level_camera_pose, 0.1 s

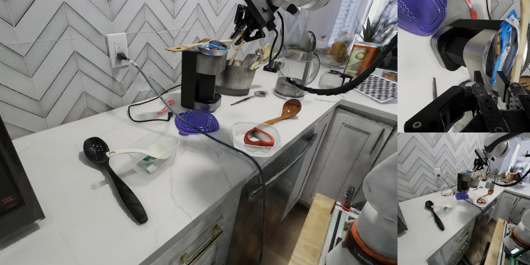R 137 140 843, -43 77 47, -52 -63 57, 22. Camera 462, 3 53 85, 100 -5 0
R534535461457577547448437557022

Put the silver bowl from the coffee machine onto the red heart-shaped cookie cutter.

R534536463455578543444437554022
